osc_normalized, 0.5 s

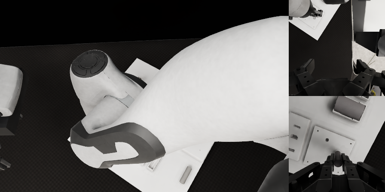R 446 98 65, 0 -1 -100, -98 22 0, 15. L 327 246 322, 0 -1 -100, -100 0 0, 85. Camera 156 5 771, 50 -1 -87, -2 -100 0

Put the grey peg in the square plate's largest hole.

[0.002, -0.001, 0.000, 0.000, 0.000, 0.000, 1.00, 0.000, 0.000, 0.000, 0.000, 0.000, 0.000, -1.00]
